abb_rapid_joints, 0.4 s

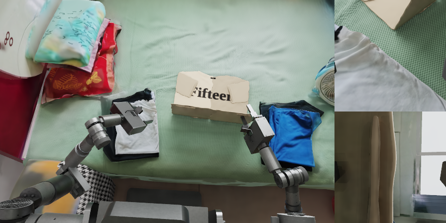R joints 97 -56 -83 -125 42 47 -85, 491 -349 270, 95 29 -15, 17 -3 99, 80. L joints -111 -90 138 -125 -12 92 -10, 500 98 180, 47 -53 -70, -75 -66 0, 80. Camera 42 -40 1194, 43 3 -90, 6 -100 -1
T_ROB_R: MoveAbsJ [96.7,-56.3,-83.1,-124.9,42.0,47.5,-85.2], vmax, fine, tool0;
T_ROB_R: g_MoveTo 79.5;
T_ROB_L: MoveAbsJ [-111.0,-90.4,138.5,-124.6,-12.3,92.4,-10.0], vmax, fine, tool0;
T_ROB_L: g_MoveTo 80.0;

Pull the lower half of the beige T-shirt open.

T_ROB_R: MoveAbsJ [98.6,-48.8,-81.1,-125.0,55.3,55.1,-83.7], vmax, fine, tool0;
T_ROB_R: g_MoveTo 80.0;
